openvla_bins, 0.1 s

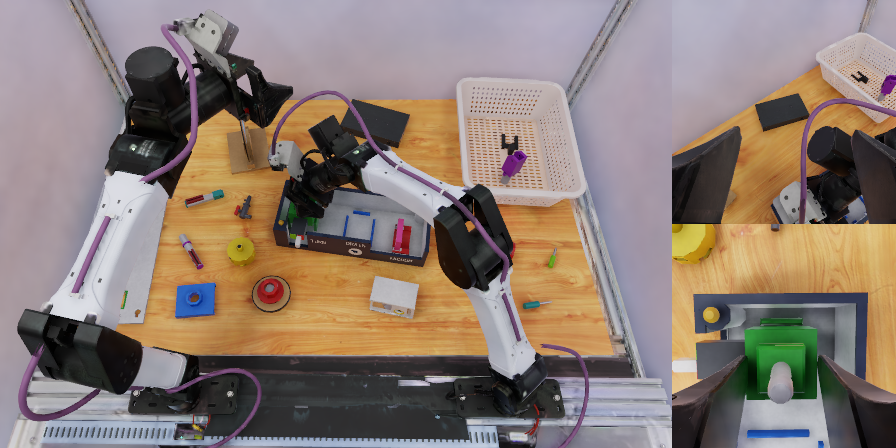R -74 -47 1039, -69 26 67, 16 -86 49, 52. L -108 -231 751, 68 -62 39, 73 57 -36, 84. Camera 974, 0 -50 -87

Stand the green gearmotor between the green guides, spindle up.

128 129 131 128 128 128 34 128 128 128 128 128 128 254
